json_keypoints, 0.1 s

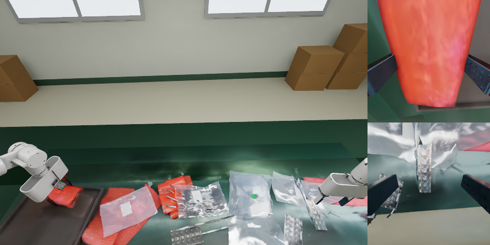R 395 -616 116, 0 -1 -100, -8 -100 0, 94. L 447 571 103, 1 1 -100, -97 23 0, 85. Base. Camera 58 2 879, 75 1 -66, 0 -100 -1
{"right": {"points": [394.7, -615.5, 236.2, 399.7, -559.4, 115.9, 390.7, -673.0, 116.4]}, "left": {"points": [446.2, 570.3, 223.0, 396.1, 583.6, 102.8, 497.8, 559.3, 103.2]}, "base": [0.0, 0.0, 0.000]}

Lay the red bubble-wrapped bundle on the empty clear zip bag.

{"right": {"points": [394.5, -615.8, 235.9, 399.5, -559.6, 115.6, 390.6, -673.2, 116.2]}, "left": {"points": [446.9, 568.3, 224.6, 404.4, 579.8, 104.2, 491.7, 559.5, 104.9]}}
